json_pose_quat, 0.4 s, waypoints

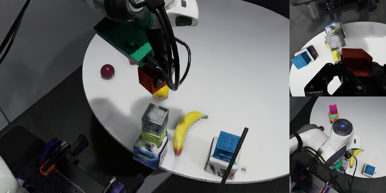R 408 -85 267, 0 0 -100, 23 97 0, 45. Camera 17 -341 754, 53 37 -77, 58 -82 0
{"arm": {"position": [0.408, -0.085, 0.267], "rotation": [0.001, -0.117, -0.993, 0.001], "gripper": 0.045}}

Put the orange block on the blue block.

{"arm": {"position": [0.426, -0.195, 0.300], "rotation": [0.004, -0.017, -1.000, -0.002], "gripper": 0.005}}
